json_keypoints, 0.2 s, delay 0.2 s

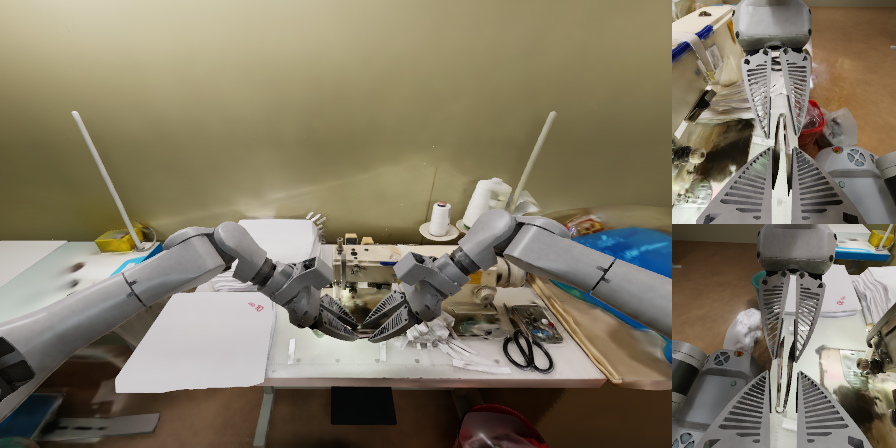R 448 -57 129, -8 67 -74, 99 11 0, 35. L 447 -9 129, -1 -71 -70, -100 2 0, 23. Base. Camera 52 24 664, 85 1 -53, 0 -100 -1
{"right": {"points": [457.3, -137.3, 217.8, 421.0, -59.7, 129.4, 475.4, -53.6, 129.5]}, "left": {"points": [448.2, 76.1, 213.6, 425.1, -8.9, 129.3, 468.2, -9.7, 129.4]}, "base": [0.0, 0.0, 0.000]}

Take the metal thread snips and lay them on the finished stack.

{"right": {"points": [456.1, -164.4, 241.4, 419.4, -85.0, 154.5, 475.0, -79.9, 153.6]}, "left": {"points": [449.3, 85.4, 216.6, 431.4, 0.4, 132.1, 464.7, -0.3, 132.3]}, "base": [-0.2, 0.0, 0.000]}
